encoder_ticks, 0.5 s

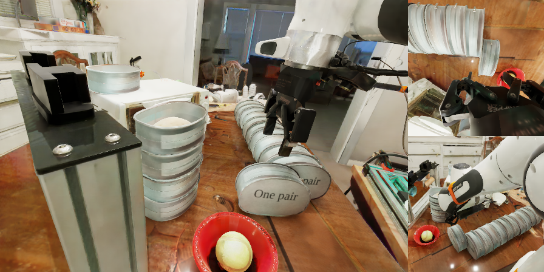R joints 35 -10 -18 -149 -7 144 -3, 423 129 173, 4 -1 -100, -44 90 -3, 88. Camera 443 549 363, 29 -85 -44, -92 -37 10
2444,1937,1844,351,1964,3683,2008,88

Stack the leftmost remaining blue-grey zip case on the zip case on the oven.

2451,1933,1851,330,1988,3675,2037,88
